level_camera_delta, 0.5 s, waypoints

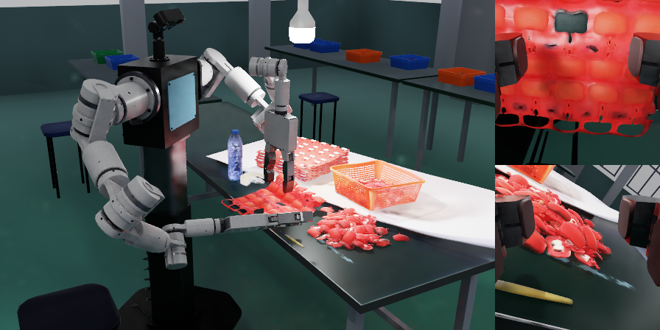R 190 781 1611, 96 5 29, 28 -50 -82, 90. L 119 765 1879, -2 100 2, 53 2 -85, 102. Camera 865, 0 34 94, 100 0 0

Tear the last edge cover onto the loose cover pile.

R472500485500500500510 L500500500
